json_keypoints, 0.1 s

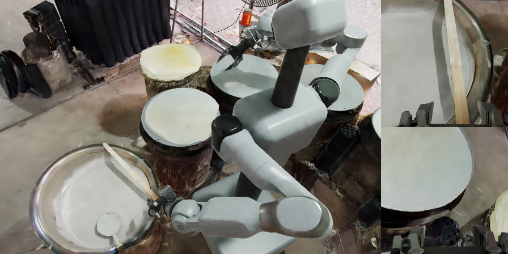R 487 -80 948, 21 64 -74, 89 18 41, 57. L 62 474 777, 71 18 -68, 27 -96 3, 55. Camera -415 549 1785, 57 -29 -77, -44 -90 1
{"right": {"points": [462.1, -156.7, 1037.4, 452.5, -87.2, 932.7, 521.7, -73.1, 964.2]}, "left": {"points": [-22.9, 453.1, 858.8, 72.2, 438.1, 778.0, 52.3, 510.2, 775.9]}}

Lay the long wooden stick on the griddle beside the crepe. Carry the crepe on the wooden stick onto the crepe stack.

{"right": {"points": [456.3, -135.5, 1039.3, 446.4, -71.0, 932.5, 509.0, -52.3, 962.0]}, "left": {"points": [-29.8, 447.9, 850.4, 64.7, 433.5, 768.8, 44.8, 505.1, 767.1]}}
